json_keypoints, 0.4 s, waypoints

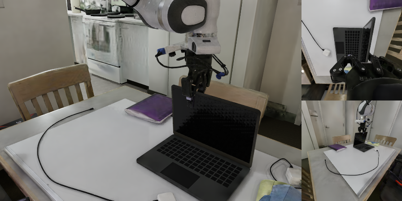R 687 -93 207, 1 1 -100, 100 2 1, 53. Camera 71 -466 535, 67 61 -42, 68 -74 0
{"arm": {"points": [686.3, -94.2, 326.9, 650.8, -93.8, 206.6, 723.9, -92.2, 207.3]}}

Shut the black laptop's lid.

{"arm": {"points": [569.6, -101.6, 280.9, 532.9, -102.7, 161.0, 605.3, -100.3, 160.7]}}
